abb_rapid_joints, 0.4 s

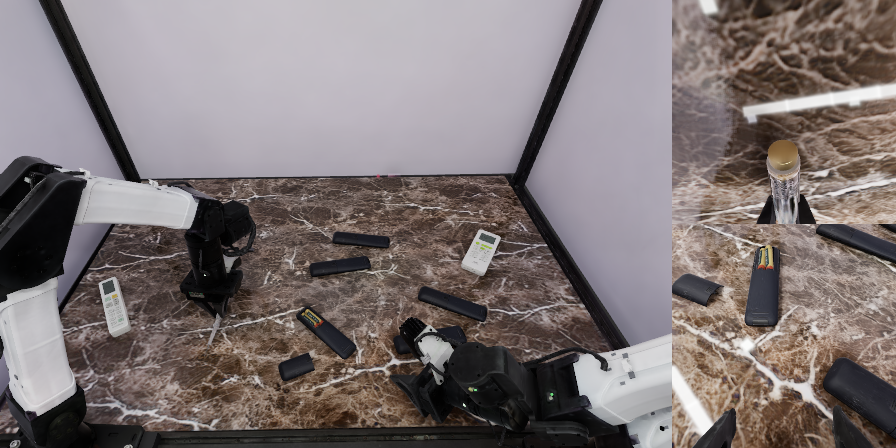R joints 80 72 12 21 23 16, 130 -127 55, 54 62 -57, 75 -66 0, 57. L joints -30 110 70 -59 4 -25, 250 236 22, -17 1 -98, -9 -100 1, 13. Camera -174 -20 663, 73 3 -68, 4 -100 -1
T_ROB_R: MoveAbsJ [80.4,72.3,12.3,21.4,23.2,16.5], vmax, fine, tool0;
T_ROB_R: g_MoveTo 56.7;
T_ROB_L: MoveAbsJ [-30.4,109.6,69.6,-58.5,4.1,-25.0], vmax, fine, tool0;
T_ROB_L: g_MoveTo 12.7;

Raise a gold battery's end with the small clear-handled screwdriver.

T_ROB_R: MoveAbsJ [80.5,72.3,12.7,21.3,23.2,16.5], vmax, fine, tool0;
T_ROB_R: g_MoveTo 58.0;
T_ROB_L: MoveAbsJ [-30.0,109.7,68.4,-60.4,4.3,-24.4], vmax, fine, tool0;
T_ROB_L: g_MoveTo 0.0;
